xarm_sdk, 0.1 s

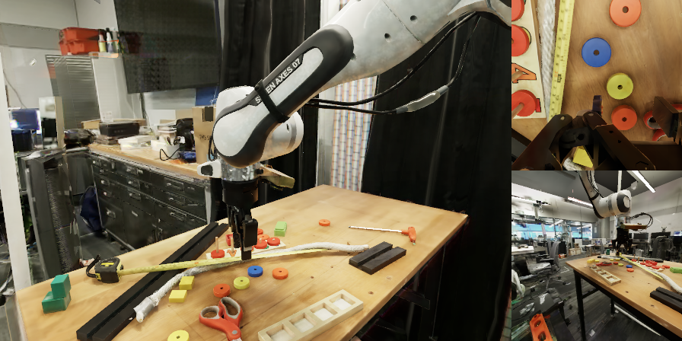R 597 72 85, 1 -1 -100, -92 39 -2, 50. Camera 122 471 407, 71 -67 -22, -69 -72 -3
arm.set_servo_cartesian([597.4, 72.2, 85.3, -179.1, -0.5, -112.7])
arm.set_gripper_position(519)

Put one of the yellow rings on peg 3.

arm.set_servo_cartesian([597.8, 78.6, 76.2, -179.4, -0.1, -113.1])
arm.set_gripper_position(520)
